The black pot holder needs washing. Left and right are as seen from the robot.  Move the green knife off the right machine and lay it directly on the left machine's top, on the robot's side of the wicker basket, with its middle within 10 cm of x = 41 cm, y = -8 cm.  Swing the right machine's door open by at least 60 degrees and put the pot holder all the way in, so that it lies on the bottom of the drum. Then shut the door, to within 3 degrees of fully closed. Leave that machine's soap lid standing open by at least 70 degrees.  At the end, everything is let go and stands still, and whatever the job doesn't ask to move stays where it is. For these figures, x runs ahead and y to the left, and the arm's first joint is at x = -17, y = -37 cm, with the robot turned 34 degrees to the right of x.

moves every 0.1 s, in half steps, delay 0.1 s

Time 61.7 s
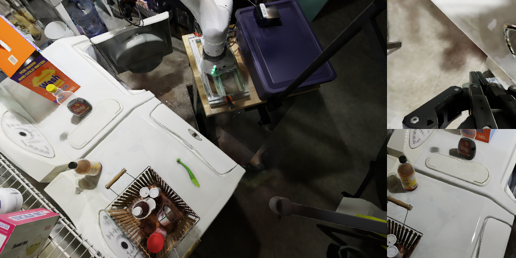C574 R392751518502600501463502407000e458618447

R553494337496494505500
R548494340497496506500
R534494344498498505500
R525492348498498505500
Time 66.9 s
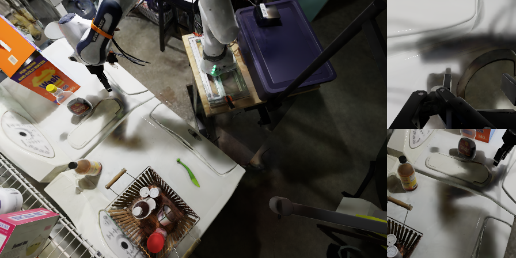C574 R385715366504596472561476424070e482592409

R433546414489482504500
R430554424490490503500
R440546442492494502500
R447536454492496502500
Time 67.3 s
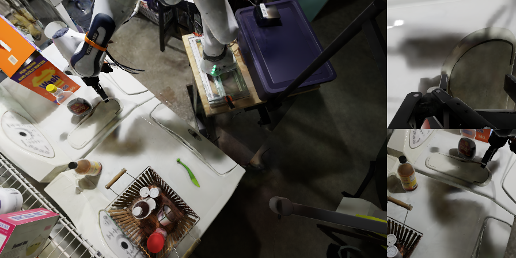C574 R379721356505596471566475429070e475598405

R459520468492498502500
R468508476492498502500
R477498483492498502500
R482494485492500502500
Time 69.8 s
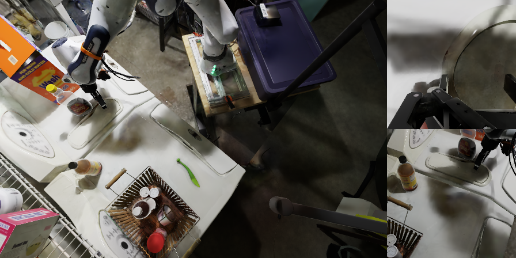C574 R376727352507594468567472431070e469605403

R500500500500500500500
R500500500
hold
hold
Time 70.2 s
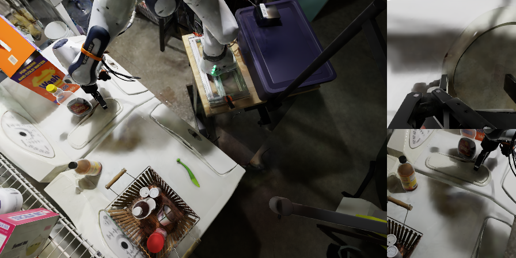C574 R376728351507594468567472431070e469605402

hold
R507500496
R514500492
R522500486
R530502483
R534502483501504502500
R541502479
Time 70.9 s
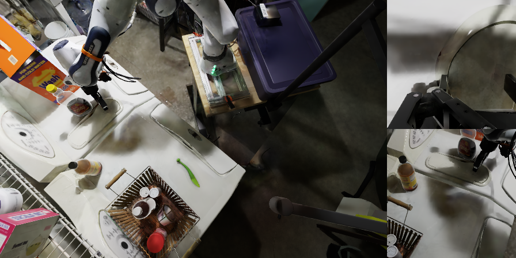C574 R377728350507594467567471432070e469605402

R546502476
R552502471503504501500
R552502471
R552502471
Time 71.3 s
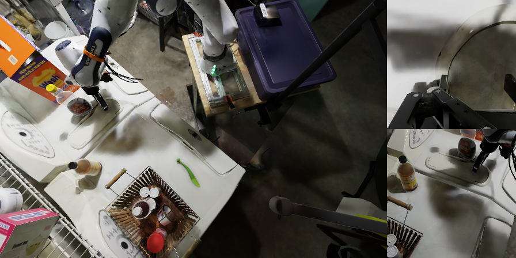C574 R377728350504595468567474431070e469604402

R553494472499502494500
R553486472497502490500
R555478472495500487500
R555470472492500486500
R557460471491498484500
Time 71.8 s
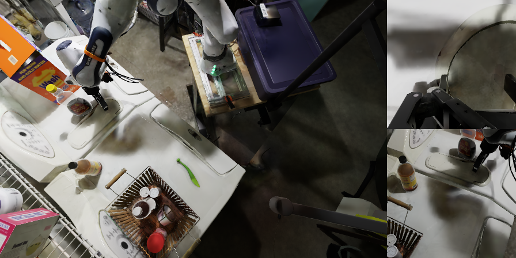C574 R377727350504594467567473431070e470603403

R559454470490498483500
R557452471490496483500
R554450470491496484500
R552450471492496486500
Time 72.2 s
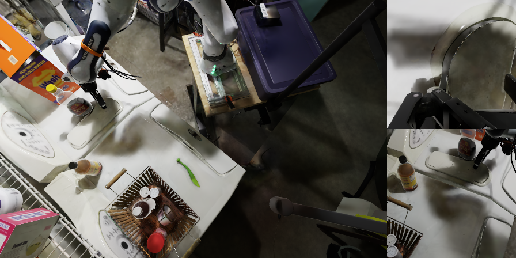C574 R378721349507593464566469432070e471601404

R550448474493496488500
R552446471493498488500
R553444468496498489500
R561444461498500492494
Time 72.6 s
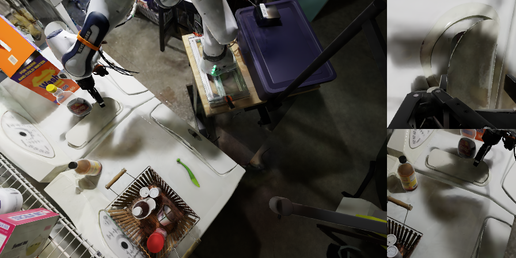C574 R380714348510592462567466434070e474598406

R567446456503502496494
R569450459506504499483
R575452465507506501487
R572462473508506502482
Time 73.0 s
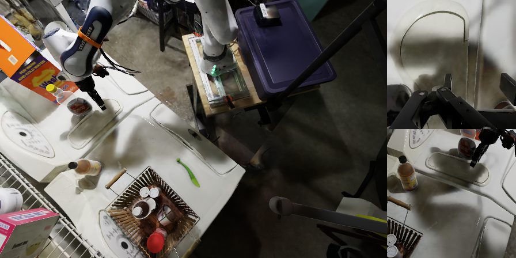C574 R387706339512591460567463435052e479595406

R567472481508506502491
R553484489509506504489
R541492495509506504500
R525498504507506505500
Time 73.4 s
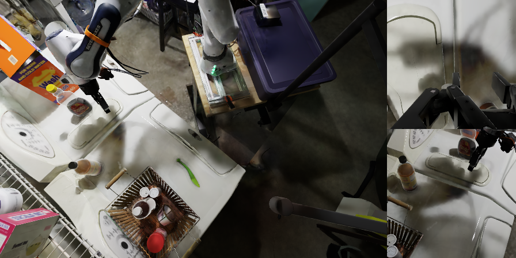C574 R395702334513591461566463435040e484591405

R516502512507504505500
R504492519507504505500
R498482522507504505500
R490458531507504505500
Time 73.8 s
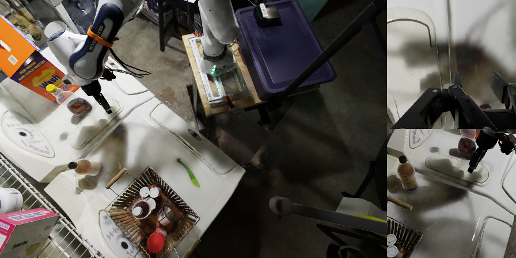C574 R396702334513591461566463435040e485590406

R484438541507504505500
R493424561506504503515
R504416578507504501515
R518414593507504501528
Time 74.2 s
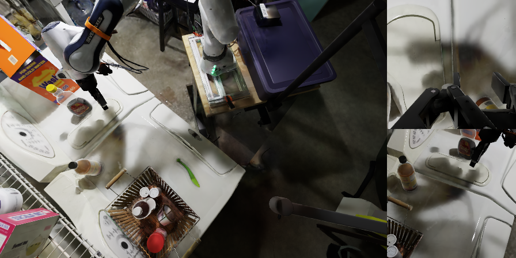C574 R394693338511591461567464435051e489588409

R530414602507504501519
R536426597507504501522
R538438589507502501513
R536460569507500501513
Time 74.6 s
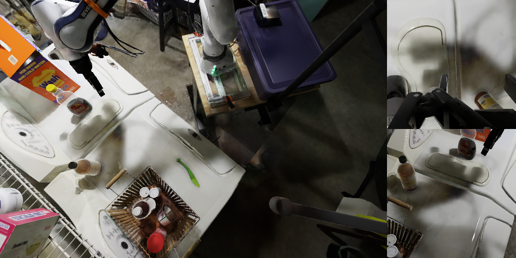C574 R395681350510592461565464433075e495584414

R529476552507500501507
R523492537505500502500
R517500527
R514504522
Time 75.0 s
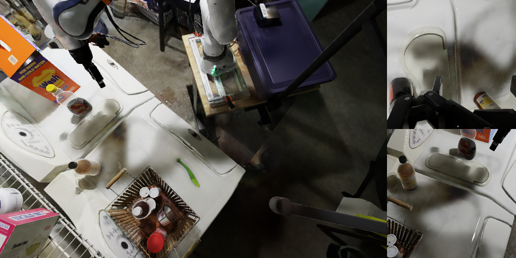C574 R397677354510592461565464433082e499582416

R512504521
R511504519
R511502519
R509500516
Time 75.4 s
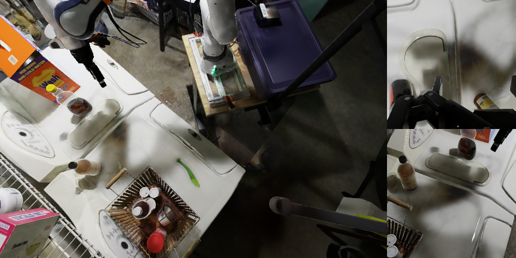C574 R398678355511592462565465433082e500581416

R506500510
R503500505
hold
R496502497
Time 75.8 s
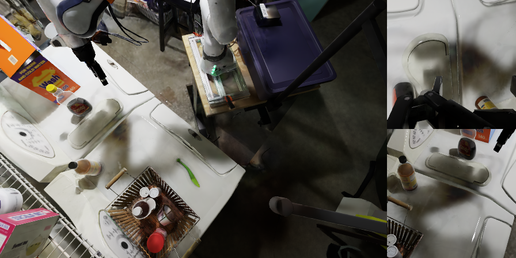C574 R399677357510592463566466433082e501581417

R495502496
R495502496
R494502497
R494502497
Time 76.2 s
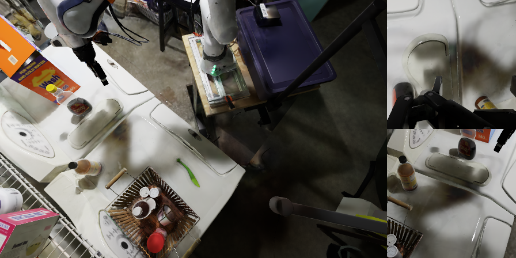C574 R399677357510592463566466433082e502581417

R496502497
R496502497
R497502499
hold
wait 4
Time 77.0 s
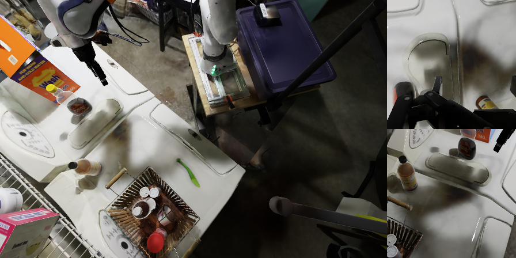C574 R399677357510593463566466432082e502581417

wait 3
R492512498
R485524497499498503500
R464562497497494506500
R447596495495492512500
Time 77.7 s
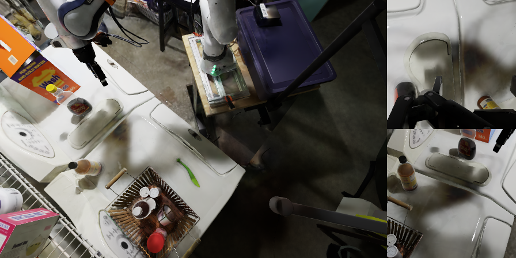C574 R397680357508593464566467432082e499582416

R428634494491488517492
R417658491487488518492
R419656490486486517491
R421646489486488517500
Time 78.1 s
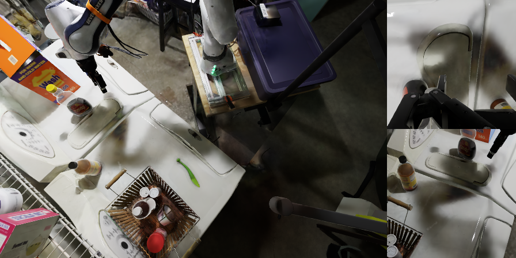C574 R387701357502593462572473436074e489587412

R427614481487490514500
R433590471488492511500
R441568460490494506500
R445556451490496503500
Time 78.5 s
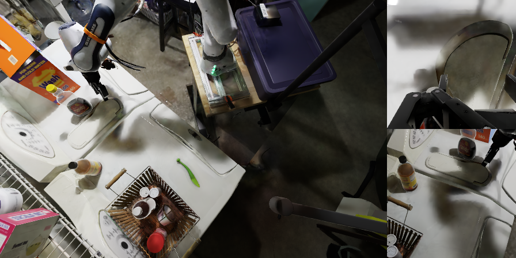C574 R379718356498592461575476439071e477596408

R454542455490498503500
R462532461492498502500
R474518473491498500500
R481506483491498500500
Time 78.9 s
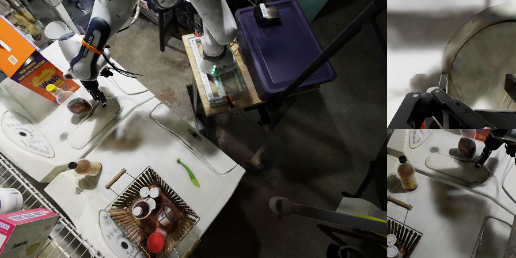C574 R374724351498592460576476440071e471601406

R487498489491500500500
R492494490493500499500
R496494493493500499500
R498496492493500499500
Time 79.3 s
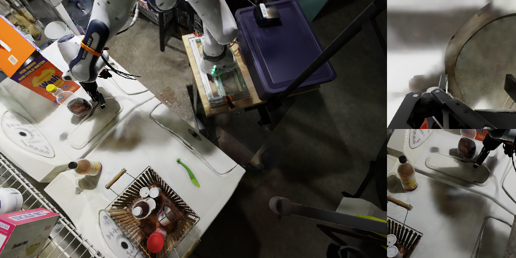C574 R373725350497592460576476440071e470603406

R499498494493498499500
hold
hold
hold
